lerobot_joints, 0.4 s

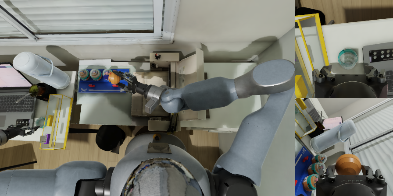R joints -141 -64 82 119 28 -11 37, 412 199 262, 43 89 -15, 45 -6 89, 64. L joints 65 33 43 -86 81 9 -37, 193 695 85, 34 -5 -94, 14 99 0, 80. Camera 145 9 1002, 22 5 -97, 1 -100 -5
{"right_j1.pos": -141.3, "right_j2.pos": -64.3, "right_j3.pos": 82.1, "right_j4.pos": 118.8, "right_j5.pos": 27.9, "right_j6.pos": -10.6, "right_j7.pos": 36.9, "right_grip.pos": 62, "left_j1.pos": 65.4, "left_j2.pos": 32.6, "left_j3.pos": 42.9, "left_j4.pos": -86.0, "left_j5.pos": 81.1, "left_j6.pos": 8.6, "left_j7.pos": -36.9, "left_grip.pos": 78}

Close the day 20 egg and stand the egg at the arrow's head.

{"right_j1.pos": -141.3, "right_j2.pos": -64.3, "right_j3.pos": 82.1, "right_j4.pos": 118.8, "right_j5.pos": 27.9, "right_j6.pos": -10.6, "right_j7.pos": 36.9, "right_grip.pos": 22, "left_j1.pos": 66.1, "left_j2.pos": 31.0, "left_j3.pos": 41.9, "left_j4.pos": -85.1, "left_j5.pos": 81.6, "left_j6.pos": 8.2, "left_j7.pos": -35.9, "left_grip.pos": 78}
